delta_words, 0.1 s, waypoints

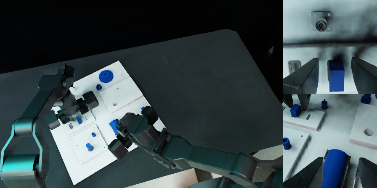R -76 703 266, -62 55 56, 67 -1 75, 30. L -256 776 324, 0 100 -1, 85 0 52, 28. Camera 807, -1 88 48, 100 2 0

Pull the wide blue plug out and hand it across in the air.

R right 0 tipaway 0 close 1 L right 0 tipaway 0 close 2
